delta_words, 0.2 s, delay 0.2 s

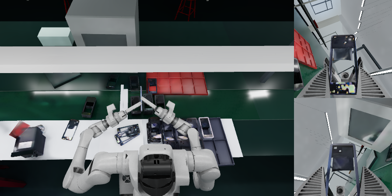R -14 1021 634, -83 -23 51, 3 89 45, 91. L -39 1034 604, 86 -20 47, 4 -89 -45, 73. Camera 1279, 1 85 53, 100 -1 0

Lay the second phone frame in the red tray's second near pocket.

R right 0 tipaway 0 close 26 L right 0 tipaway 0 close 11
